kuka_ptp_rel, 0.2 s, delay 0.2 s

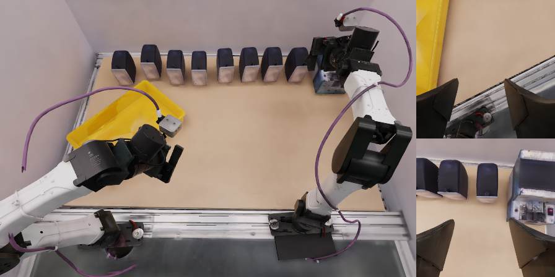R joints -19 97 84 -13 -19 -9, 488 -418 238, 89 3 -45, 3 -100 -1, 83. L joints -60 61 64 -56 -18 -19, 162 114 208, 54 -32 -77, -55 -83 -4, 69. Camera -117 -5 842, 47 -2 -88, -6 -100 -1

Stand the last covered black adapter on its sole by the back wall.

END
